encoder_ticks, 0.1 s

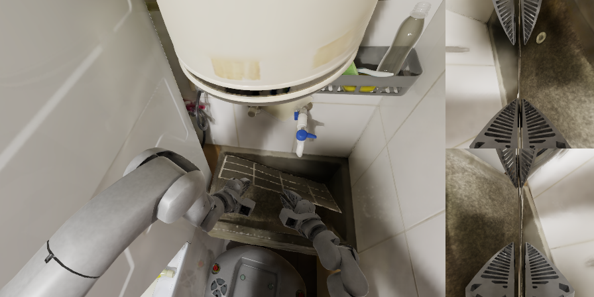R joints -74 -8 -6 -80 -57 16 30, 582 -66 59, 68 48 -55, 69 -19 69, 19. L joints -27 -22 -174 -98 -94 -9 47, 585 84 92, 69 -21 -69, -66 19 -73, 5. Camera 196 -46 978, 50 27 -83, 28 -95 -14
1211,1958,1979,1140,1398,2229,2391,19,1735,1801,65,932,973,1949,2580,5

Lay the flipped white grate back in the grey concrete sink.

1226,1948,1974,1206,1390,2271,2312,20,1735,1801,65,932,973,1949,2580,1
